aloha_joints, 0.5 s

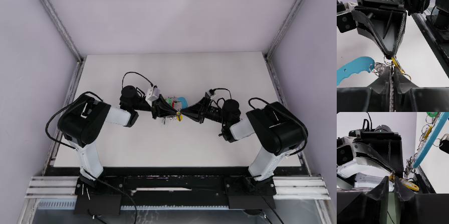R joints 20 102 24 75 -45 90, 280 -49 160, 41 91 -2, -3 -1 -100, 3. L joints -26 111 43 72 73 -8, 279 -5 158, -15 -99 4, -99 15 4, 2. Camera -115 -1 853, 49 3 -87, 0 -100 -3
[-0.449, 1.930, 0.757, 1.258, 1.273, -0.132, 0.02, 0.352, 1.776, 0.422, 1.312, -0.783, 1.572, 0.04]

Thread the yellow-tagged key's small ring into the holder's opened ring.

[-0.449, 1.911, 0.759, 1.254, 1.264, -0.130, 0.00, 0.413, 1.702, 0.337, 1.345, -0.564, 1.604, 0.00]
